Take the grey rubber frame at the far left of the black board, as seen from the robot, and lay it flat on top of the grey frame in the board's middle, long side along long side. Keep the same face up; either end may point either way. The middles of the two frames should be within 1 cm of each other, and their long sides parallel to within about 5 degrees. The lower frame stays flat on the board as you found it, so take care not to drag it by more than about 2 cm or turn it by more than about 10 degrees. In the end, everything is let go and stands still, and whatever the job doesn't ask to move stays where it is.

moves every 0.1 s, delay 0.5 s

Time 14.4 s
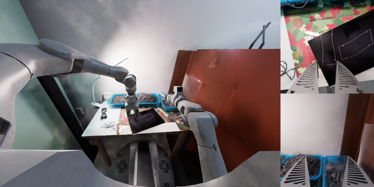C530 R561586405498523597600499502119e553600248 L484631368501600500600499494058e435499322 E500530

B522497500
B522497500
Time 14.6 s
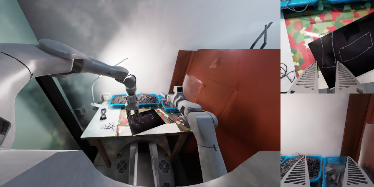C530 R561586405498523597600499502119e553600248 L484631368501600500600499494058e435499322 E500530

B522497500
B517498500
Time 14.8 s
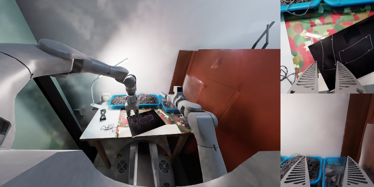C530 R561586405498523597600499502119e553600248 L484631368501600500600499494058e435499322 E500530

B512498500
B508498500
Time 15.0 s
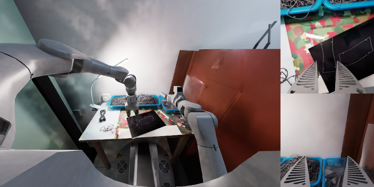C530 R561586405498523597600499502119e553600248 L484631368501600500600499494058e435499322 E500530

hold
hold
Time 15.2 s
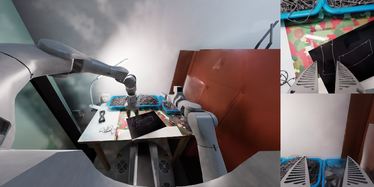C530 R561586405498523597600499502119e553600248 L484631368501600500600499494058e435499322 E500530

hold
hold
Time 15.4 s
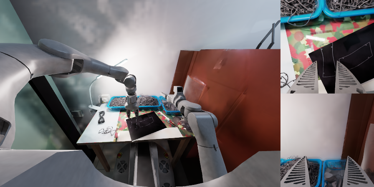C530 R561586405498523597600499502119e553600248 L484631368501600500600499494058e435499322 E500530

hold
L501507501499497500500
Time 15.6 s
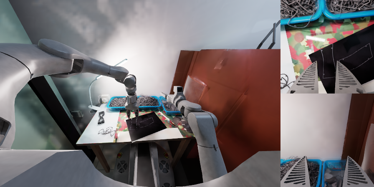C530 R561586405498523597600499502119e553600248 L484631368501600500600499494058e435499322 E500530

L502513502499495500500
L501516501500495500500
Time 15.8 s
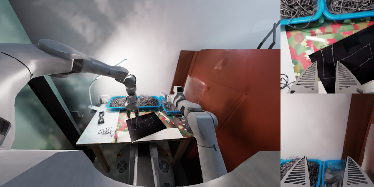C530 R561586405498523597600499502119e553600248 L484631368501600500600499494058e435499322 E500530

L500510499
L501508499500498500500
L500509501500497500500e506502501
L500509501e506503502
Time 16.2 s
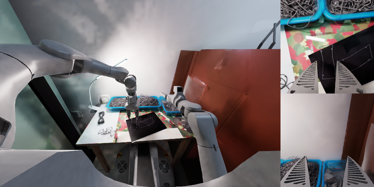C530 R561586405498523597600499502119e553600248 L485632369501600499600499496058e436500322 E500530

L502505503500498500500
L502506502500498500500
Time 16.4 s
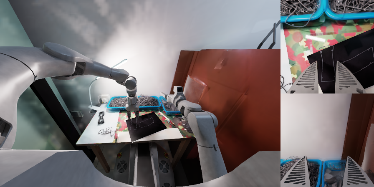C530 R561586405498523597600499502119e553600248 L485635369501600499600499499058e436501323 E500530

L501508500500497500500
L501507500
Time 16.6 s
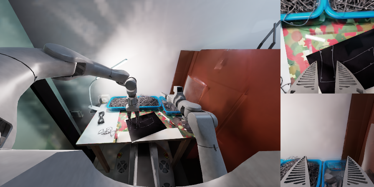C530 R561586405498523597600499502119e553600248 L485636369501600499600499500058e437502323 E500530

L501504499
L501502499
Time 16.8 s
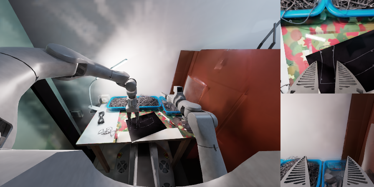C530 R561586405498523597600499502119e553600248 L485638369501600499600499501058e438503323 E500530

hold
hold
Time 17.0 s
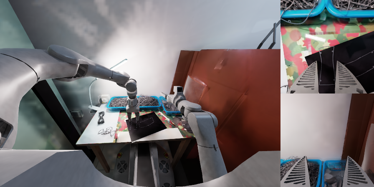C530 R561586405498523597600499502119e553600248 L485639369501600500600499503058e438503324 E500530

L500502499
L500504499
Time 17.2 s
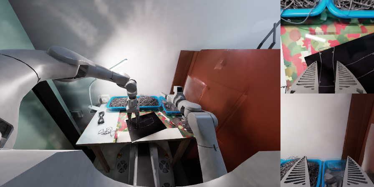C530 R561586405498523597600499502119e553600248 L485640370501600500600499504058e438504324 E500530

L500505500
L499504500
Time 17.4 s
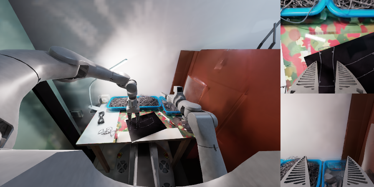C530 R561586405498523597600499502119e553600248 L485640369501600500600499504058e438504324 E500530

L499504500
L499503501
L500500500
hold
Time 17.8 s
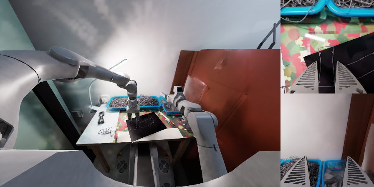C530 R561586405498523597600499502119e553600248 L486641369502600499600499504058e438504324 E500530

L500499500
L499498500
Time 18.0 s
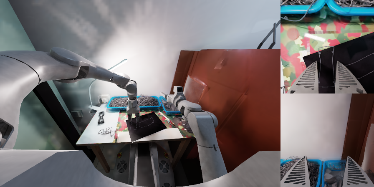C530 R561586405498523597600499502119e553600248 L486641369502600499600498504058e438505324 E500530

hold
L499500500
L499502500
L499502500500500500495
L499502500500500500495
L499501501500500500495
L499501501500500500495
L499501500500500500495
L499501499500500500495
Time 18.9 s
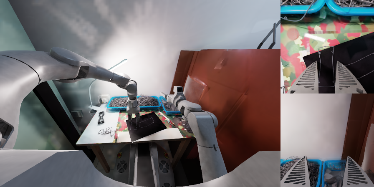C530 R561586405498523597600499502119e553600248 L486641369502600499600498504057e439505324 E500530

L499501499500500500495
L500501499500500500495
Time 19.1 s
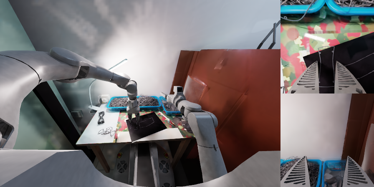C530 R561586405498523597600499502119e553600248 L486641369502600499600498504053e439505324 E500530

L500501499500500500495
L500501499500500500495
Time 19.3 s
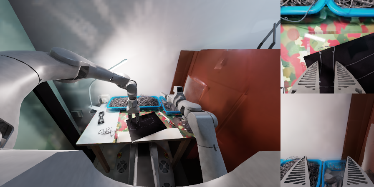C530 R561586405498523597600499502119e553600248 L486641369502600500600498505049e439505324 E500530

L500501499500501500495
L500501499500501500495
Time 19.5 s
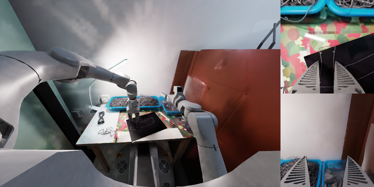C530 R561586405498523597600499502119e553600248 L486641369502600500600498505046e438505324 E500530

L500501499500501500495
L499501499500500500495
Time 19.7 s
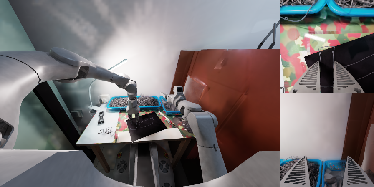C530 R561586405498523597600499502119e553600248 L486641369502600500600498505042e438505324 E500530

L499501499500500500508
hold
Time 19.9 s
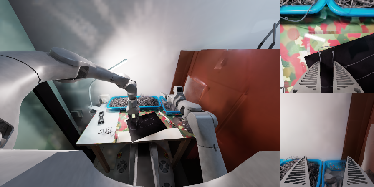C530 R561586405498523597600499502119e553600248 L486641369502600500600498505040e438505324 E500530

hold
hold
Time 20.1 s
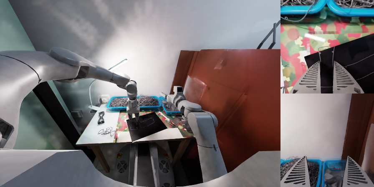C530 R561586405498523597600499502119e553600248 L486641369502600500600498505040e438505324 E500530

L499498499
L499494499499501501500
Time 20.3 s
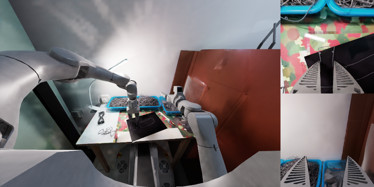C530 R561586405498523597600499502119e553600248 L486641369502600500600498505040e438505324 E500530

L504490500499505501500
L509489498499510500500
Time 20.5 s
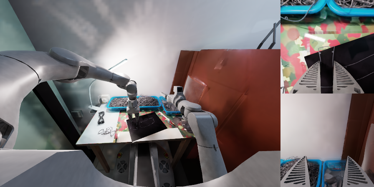C530 R561586405498523597600499502119e553600248 L486641369502600500600498505040e438505324 E500530

L515490498499516500500
L518490500500519500500
L520495498500520500500
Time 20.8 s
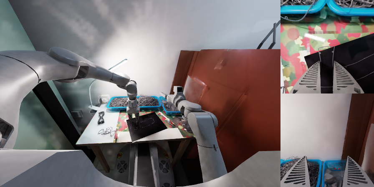C530 R561586405498523597600499502119e553600248 L486640369502600500600498505040e438505324 E500530

L520499497500521500500
L520501496499521500500
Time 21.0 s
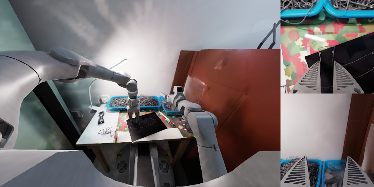C530 R561586405498523597600499502119e553600248 L487638369501600499600499501040e439504324 E500530

L520501495499520501500e528503500
L519502495499520501500e527504499
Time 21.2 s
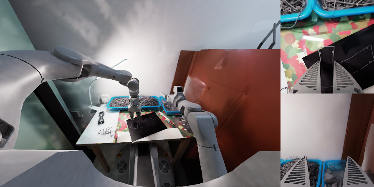C530 R561586405498523597600499502119e553600248 L490636369501600499599499489040e442504324 E500530

L519501496500520500500
L519501495499520500500
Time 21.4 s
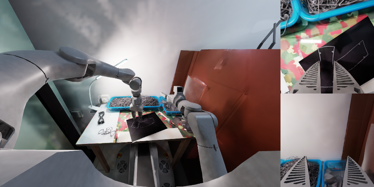C530 R561586405498523597600499502119e553600248 L494635370501600499597499476040e446504325 E500530

L519502495499520501500
L519504493499520501500
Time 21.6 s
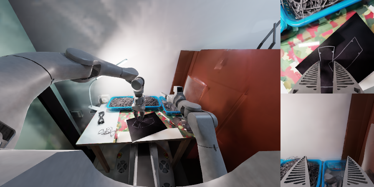C530 R561586405498523597600499502119e553600248 L498635369501600499593498462040e451505325 E500530

L519505493499519500500e528499494
L511504493498512500500e523494493
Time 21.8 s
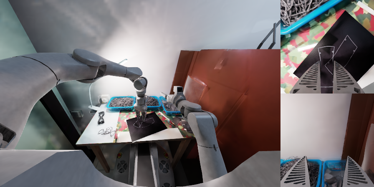C530 R561586405498523597600499502119e553600248 L502635369501600499586499450040e456506325 E500530

L513499501500510500500
L512501504501510500500
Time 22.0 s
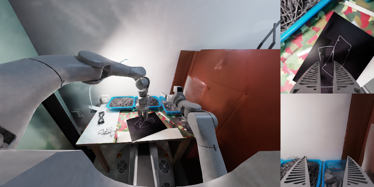C530 R561586405498523597600499502119e553600248 L505635370501600499578499438040e460507324 E500530

L511503499500509500500
L508503499500508500500
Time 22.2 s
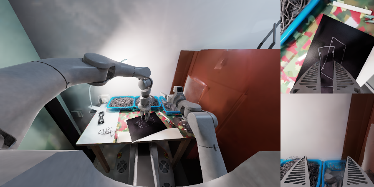C530 R561586405498523597600499502119e553600248 L509636369500600499569499428040e464507324 E500530

L505502500501505500500e514495494
L505501501501505500500e514494494
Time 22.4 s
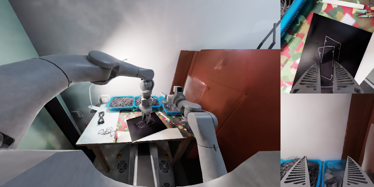C530 R561586405498523597600499502119e553600248 L511637367500600497563498422040e469507323 E500530

L510497503501506500500
L508500502501506500500
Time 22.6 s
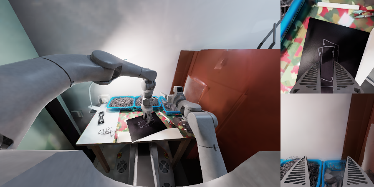C530 R561586405498523597600499502119e553600248 L513637368500600497557498418040e472507322 E500530

L507502502501506500495
L503501501500504500495
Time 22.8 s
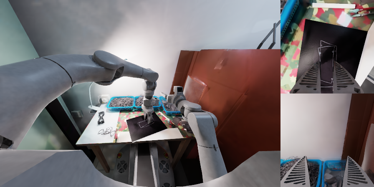C530 R561586405498523597600499502119e553600248 L514638367500600497554498416040e474506321 E500530

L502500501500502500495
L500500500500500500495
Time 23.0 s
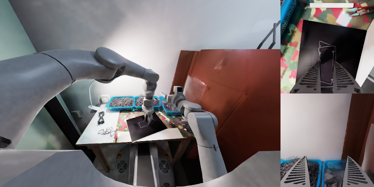C530 R561586405498523597600499502119e553600248 L515639367500600497551498414039e476505320 E500530

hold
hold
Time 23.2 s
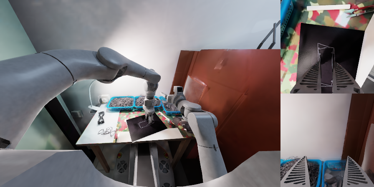C530 R561586405498523597600499502119e553600248 L517639368500600498547498412036e478505319 E500530

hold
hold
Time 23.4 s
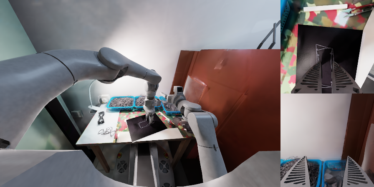C530 R561586405498523597600499502119e553600248 L517639367500600497545498411031e478506319 E500530

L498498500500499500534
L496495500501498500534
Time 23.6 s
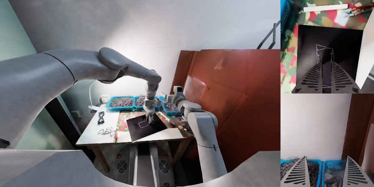C530 R561586405498523597600499502119e553600248 L517639367500600497545498411027e479506319 E500530

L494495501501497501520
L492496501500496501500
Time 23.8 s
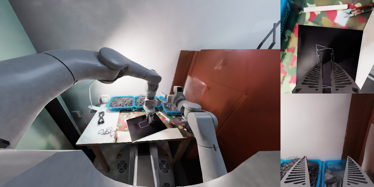C530 R561586405498523597600499502119e553600248 L517639367500600497545498411026e478506319 E500530

L495497501500497500500
L496498502
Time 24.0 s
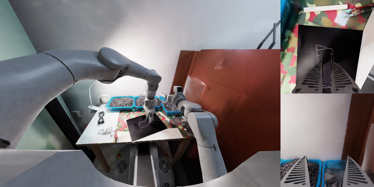C530 R561586405498523597600499502119e553600248 L518639367500600497545498411033e478505319 E500530

hold
hold
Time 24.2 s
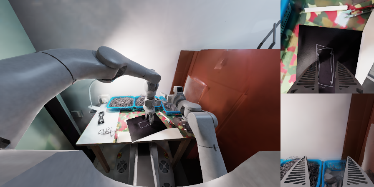C530 R561586405498523597600499502119e553600248 L517638367500600498547498412058e477505319 E500530

hold
hold
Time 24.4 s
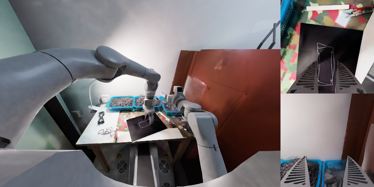C530 R561586405498523597600499502119e553600248 L516638367500600498549498413060e476504320 E500530

L500502500500501500495
L500504501500502500495
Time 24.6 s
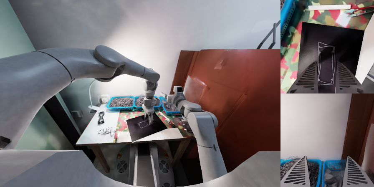C530 R561586405498523597600499502119e553600248 L515637367500600498550498413060e475504320 E500530

L500505502500502500495
L501505501
L501505501
L500505501
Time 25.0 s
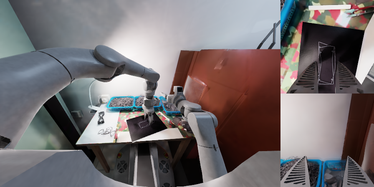C530 R561586405498523597600499502119e553600248 L515637367500600498550498413059e475504320 E500530

L500504502e506500497
L500504502e507500497
